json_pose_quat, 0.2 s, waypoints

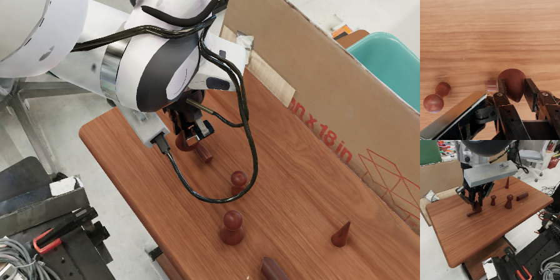R 544 150 77, 0 0 -100, -1 100 0, 28. Camera 326 -242 769, 30 44 -85, 83 -56 0
{"arm": {"position": [0.544, 0.150, 0.077], "rotation": [0.002, -0.005, 1.000, 0.001], "gripper": 0.028}}

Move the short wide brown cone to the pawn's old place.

{"arm": {"position": [0.484, 0.155, 0.061], "rotation": [0.001, 0.000, 1.000, -0.001], "gripper": 0.000}}
